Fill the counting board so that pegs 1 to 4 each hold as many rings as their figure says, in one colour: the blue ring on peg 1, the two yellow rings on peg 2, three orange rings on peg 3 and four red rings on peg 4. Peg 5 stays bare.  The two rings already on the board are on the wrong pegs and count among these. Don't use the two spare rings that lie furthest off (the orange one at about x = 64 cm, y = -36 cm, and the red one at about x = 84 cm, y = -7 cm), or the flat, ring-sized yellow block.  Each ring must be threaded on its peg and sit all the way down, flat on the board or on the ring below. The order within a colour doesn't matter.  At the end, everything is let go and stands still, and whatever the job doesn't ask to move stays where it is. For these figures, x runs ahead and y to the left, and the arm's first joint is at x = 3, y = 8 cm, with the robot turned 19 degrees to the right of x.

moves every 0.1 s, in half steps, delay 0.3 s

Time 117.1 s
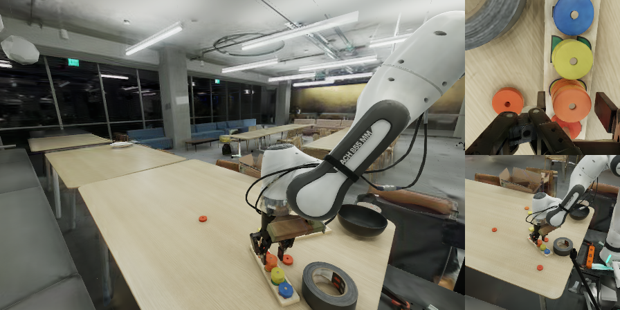C515 R526616368500600500404500473051e610477327

R486406460
R471414417
R460432380
R454458355
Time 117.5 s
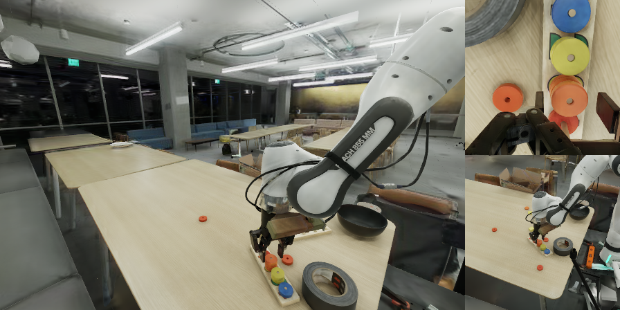C515 R526613368500600501404500473052e611476326

R453476348
R456486354495502498500
R457490362495502498500
R461508384494504496500
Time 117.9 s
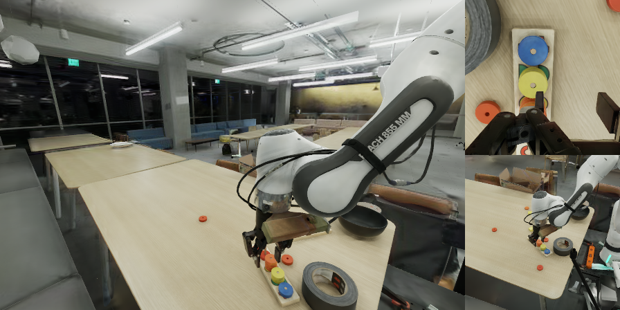C515 R519605352499600502404499472052e615475320

R463526403496504495500
R473546438496502495500
R478560468
R482556488
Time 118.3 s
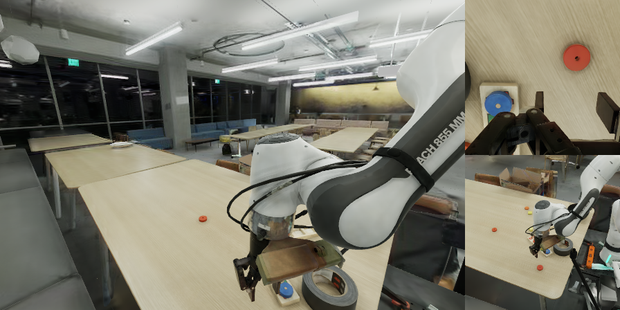C515 R513605331498600502404499473052e613475317

R484548498
R486528502
R487510505
R488498507
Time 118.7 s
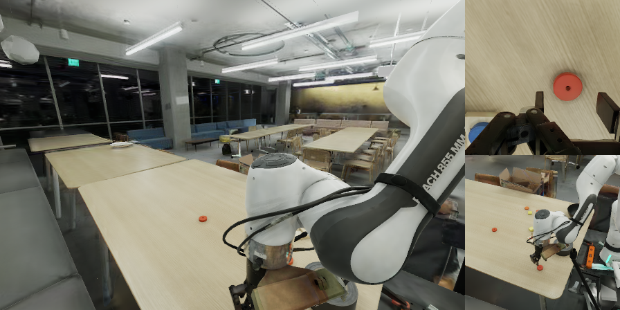C515 R512613324500600501404500473052e607476319

R488494507
R488494507
R490494506
R491496506
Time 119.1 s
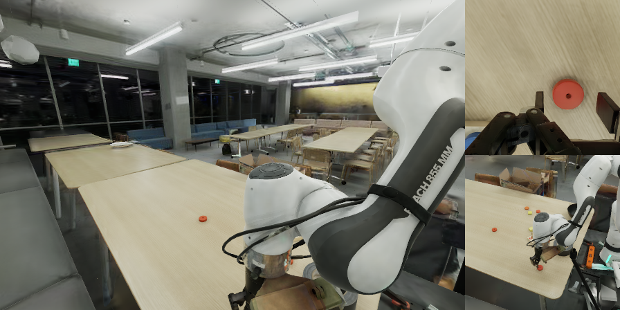C515 R511616324500600500404500473052e604478321

R496498506
hold
hold
R504500500
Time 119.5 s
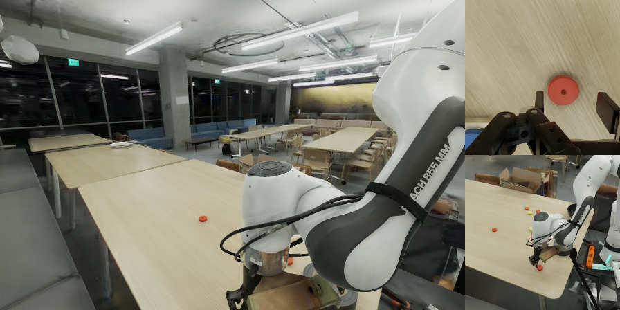C515 R510615324499600500404499473052e604478321

hold
hold
hold
hold
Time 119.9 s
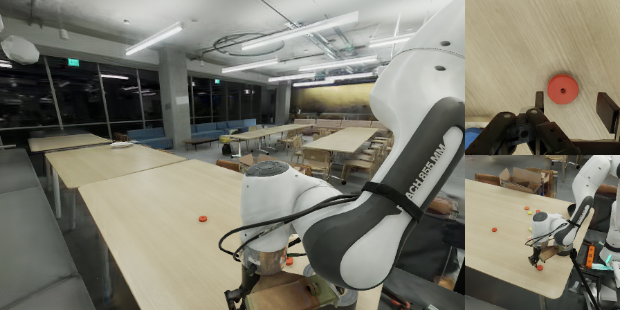C515 R510615325500600500404500473052e604478321

R501516502
R502532504
R501544502
R498550501
R495544498
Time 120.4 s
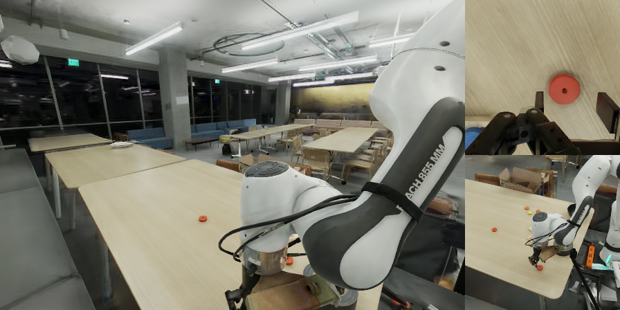C515 R510616325501600500404501473052e603478322

R495534498
R494520496
R492510497
R492504497
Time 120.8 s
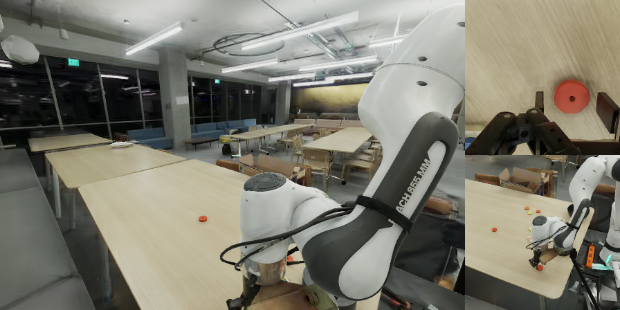C515 R511622326502600501404502473052e600480324

R493502499
R493502499
R493502499
R495504498
R498504496
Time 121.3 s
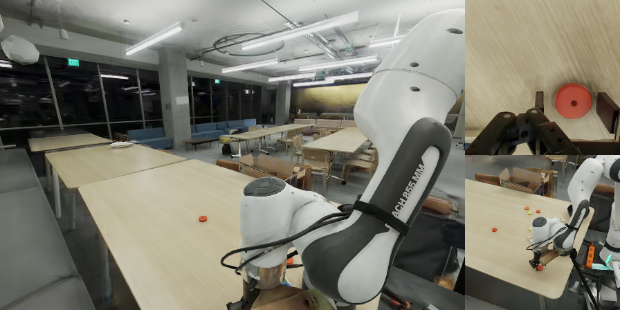C515 R511623325502600500404502473052e598480324

R500504496
R503502497
R503500497
R504498498
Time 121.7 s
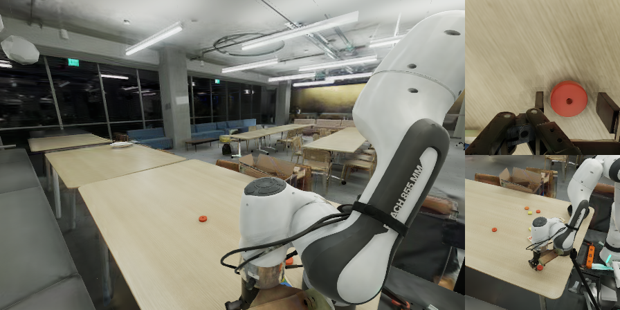C515 R510623326500600500404500473052e598481325

hold
hold
hold
hold
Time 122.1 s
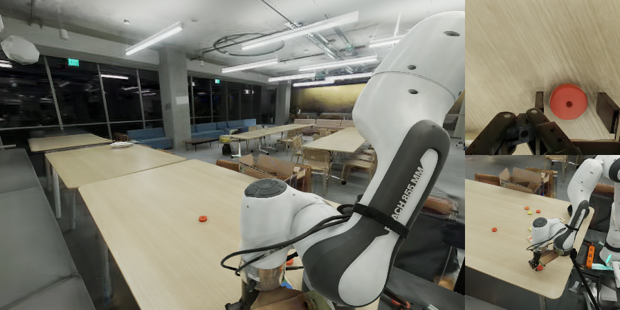C515 R510624325500600500404500473052e598481325

hold
hold
hold
hold
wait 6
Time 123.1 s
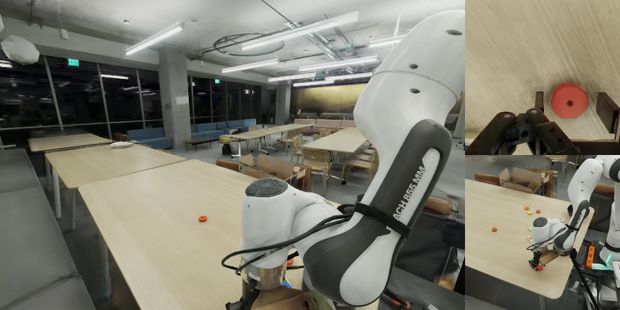C515 R510624325500600500404500473052e598480324

R499502498500500500460
R499502498500500500460
R499502498500500500460
R500502500500500500460
R500502500500500500464
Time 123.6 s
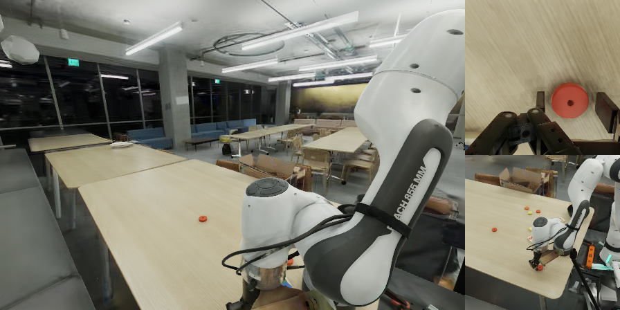C515 R510623325500600500404500473046e598480324

R500502500500500500464
R500502500500500500464
hold
hold
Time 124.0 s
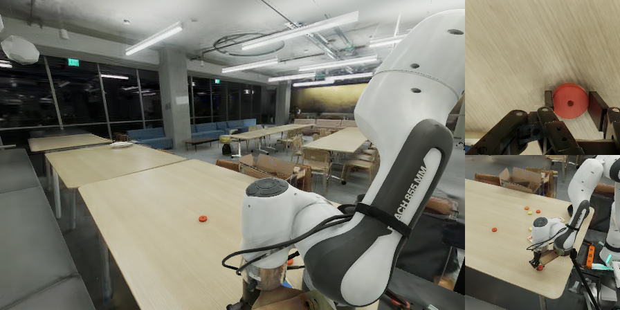C515 R510623325500600500404500473036e599480324

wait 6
R500482500
R500464500
R501424502
R503388503
R514372533
R522370565
R533406603
R541444632
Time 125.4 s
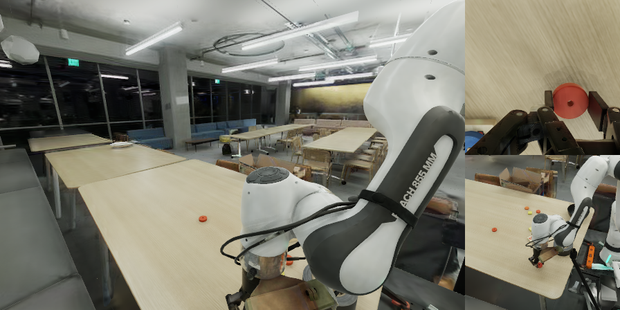C515 R510616326499600501403499474036e603478322

R547476647494498496490
R549494648494498496490
R546498641494496496490
R540496631495496498490
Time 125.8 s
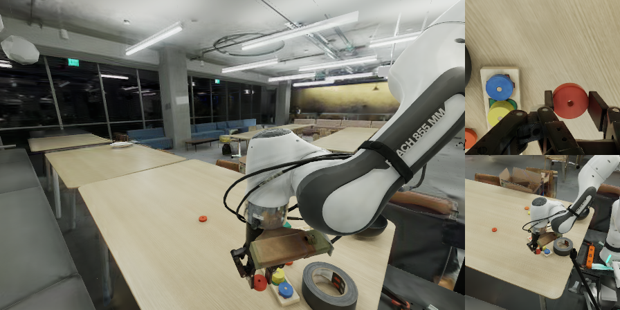C515 R513602342498600503403499474036e613475318

R531500615493496499490
R522506603493496499490
R510520578493496499490
R502534558493496499490
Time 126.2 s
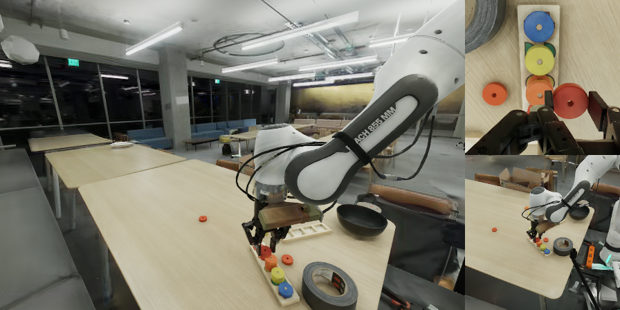C515 R521602364499600503403500475036e614475322

R494538533496494500490
R488536518496494500490
R487522512496494500490
R487512512
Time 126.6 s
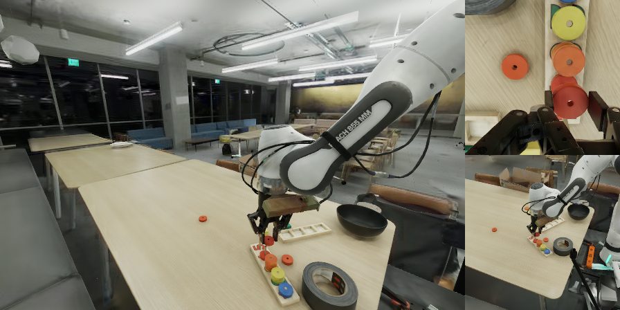C515 R525605376500600502403501476036e613476326

R487504512
R487500512
R487500512
R489502511
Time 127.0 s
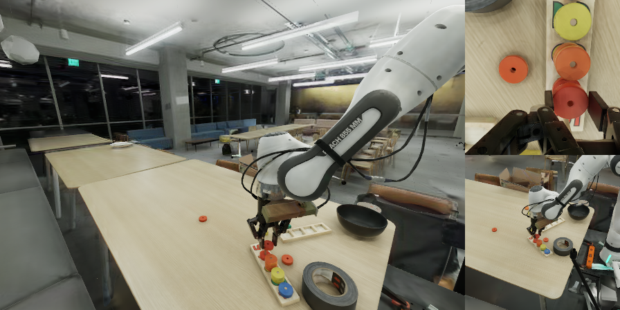C515 R525609376501600501403501475036e611477328

R489502511
R491504510
R492506507
R492504507
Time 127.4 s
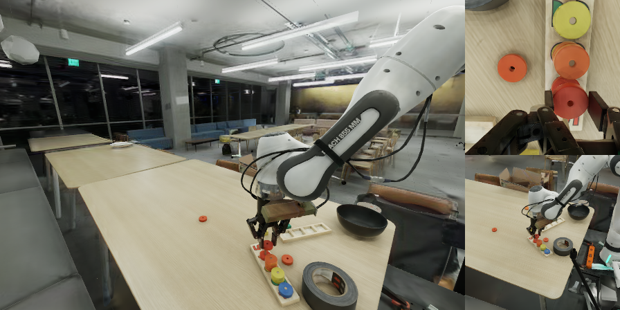C515 R525609377500600501403501474036e610477328

R492504507
R492504507
R494504507
R494504507
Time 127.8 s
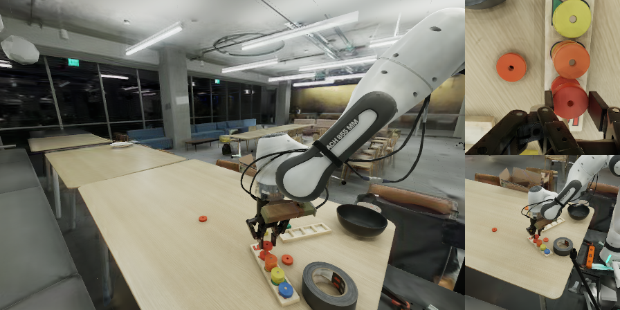C515 R524610377500600500403501474036e610477329

R494504507
R494502507
R494502507
R494504507
R496504502
R497502499
hold
R497496497
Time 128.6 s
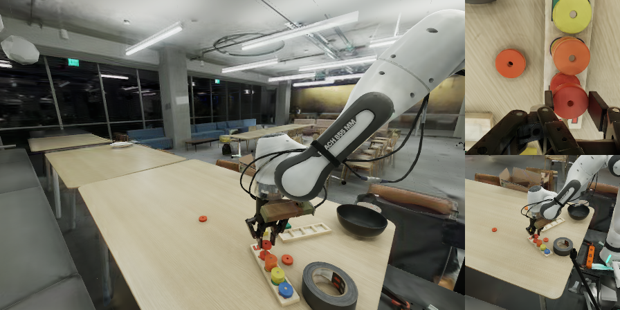C515 R524610378500600500404500473036e609477330

R499494498
R499494498
R501496497
R501496497
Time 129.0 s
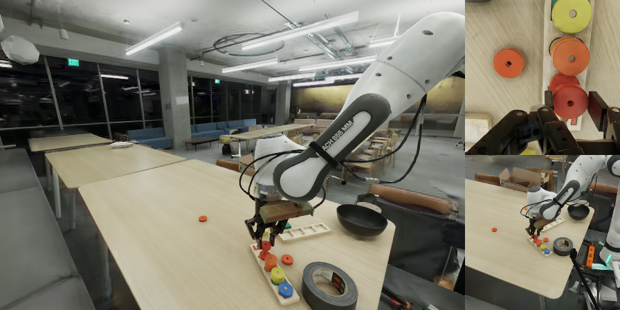C515 R523611378500600500404500473036e608478330

R503496497
R503496497
R503496497
R504496498
R504496498
R504498498
R504498498
R504500498
R504500498
R504500498
R504502498
R504502498
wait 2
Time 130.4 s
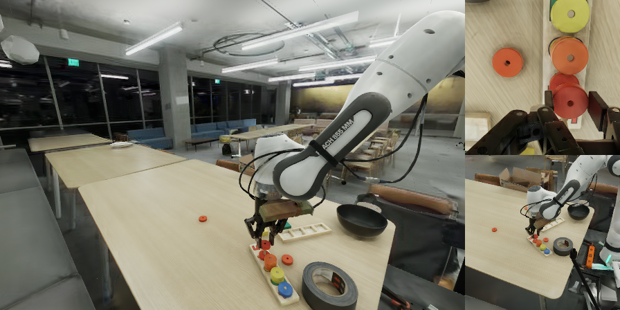C515 R523610378500600500404500473036e609477330

R502508499
R500516500
R500522500
R501528502
R497524503
R494528507
R490530508
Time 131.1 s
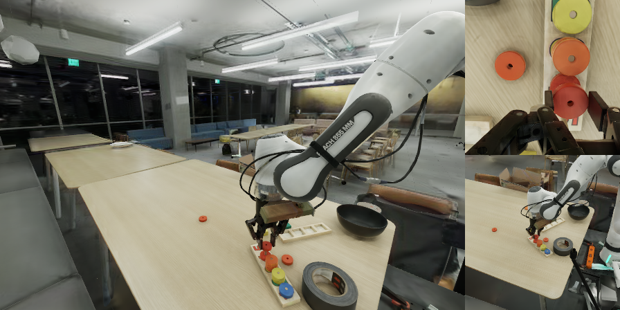C515 R524611377501600499404501473036e609478330

R490528508
R489530511
R489532511
R489530511
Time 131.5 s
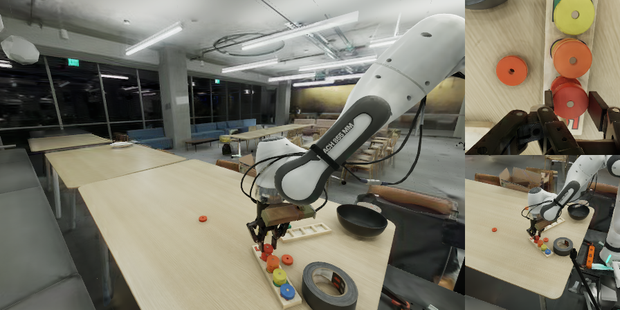C515 R525613377501600499404501473036e608478331

R490526513
R490520513
R490516513
R490512513
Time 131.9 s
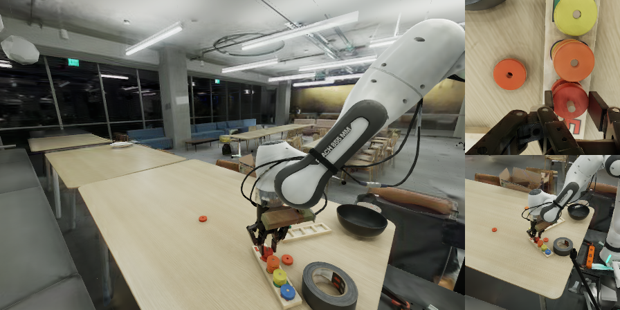C515 R525615376501600498404501473036e607478332

R490512513
R492512512
R493510509
R494504507
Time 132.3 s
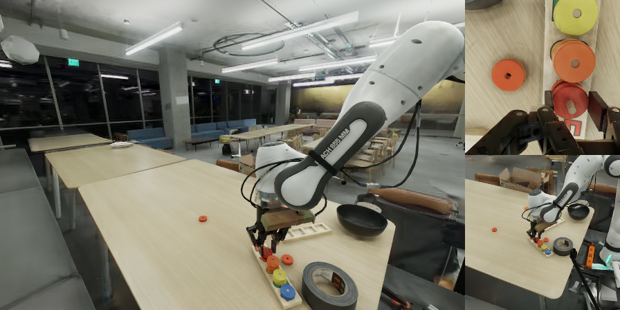C515 R524616377501600498404500473036e606479332

R495500504
R497500503
hold
hold
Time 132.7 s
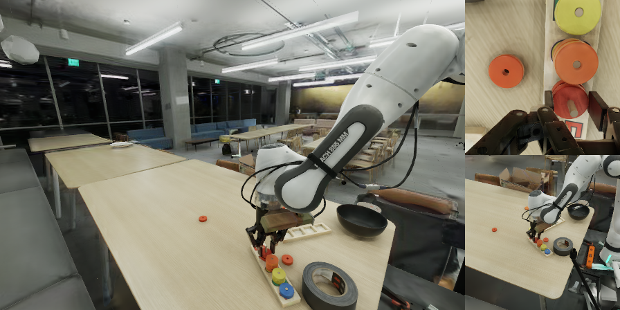C515 R524617378500600499404500472036e606479333

hold
hold
hold
hold
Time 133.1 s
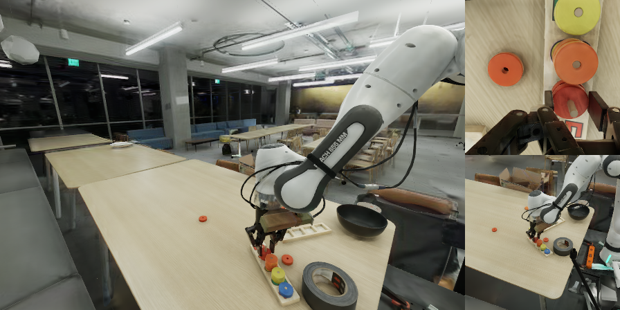C515 R524618378500600500404500473036e605479333

R501500497500500500516
R501500497500500500516
R501500497500500500516
R499498498500500500512
R499476498
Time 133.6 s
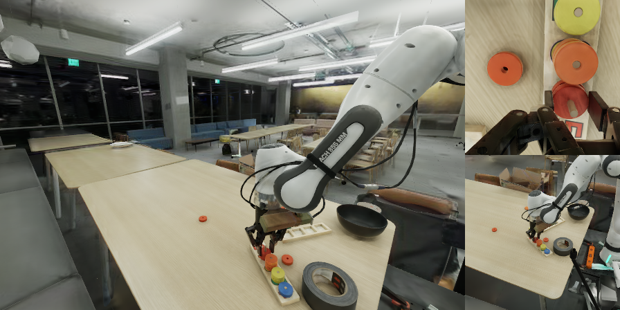C515 R524618378500600500404500473038e605479333

R499456498
R509424518
R522396532
R545406573
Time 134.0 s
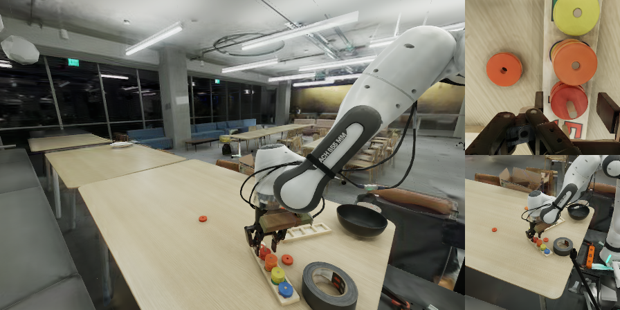C515 R523617378500600500404500473053e606479333

R561428603498496501500
R573460626496494502500
R577482635494494500500
R573492637494492500500
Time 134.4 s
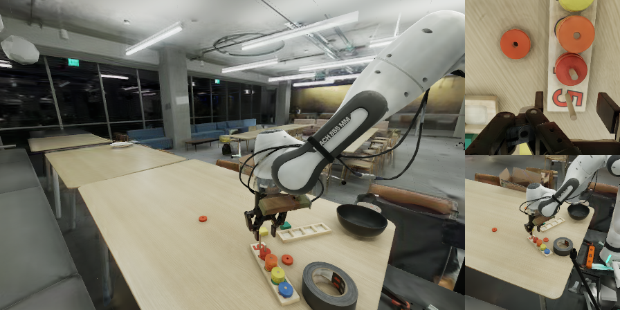C515 R525606386500600502404501474053e609478331

R564498636492492501500
R557500634492492501500
R555502635492492501500
R554502638493492503500
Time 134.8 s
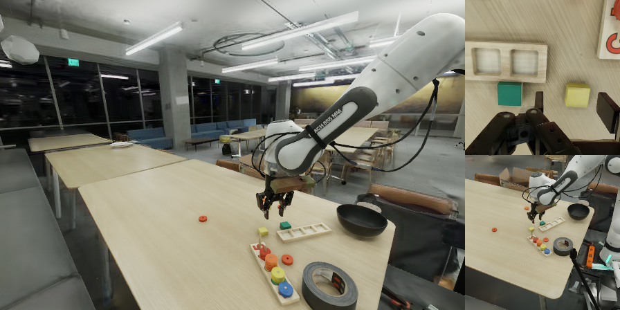C515 R537603408501600503404502472053e612478335

R552502639493490503500
R550502639493490503500
R548502640493492503500
R540516624491492506500
